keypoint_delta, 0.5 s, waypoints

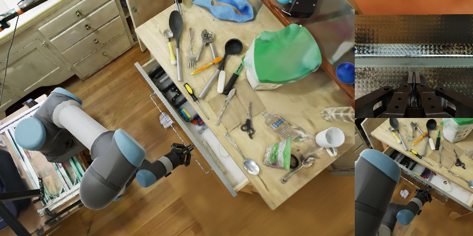R 59 1279 122, 68 54 49, -59 0 81, 1. Camera 1410, 0 98 21, 100 0 0

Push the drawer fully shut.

R581502560500495506505495498
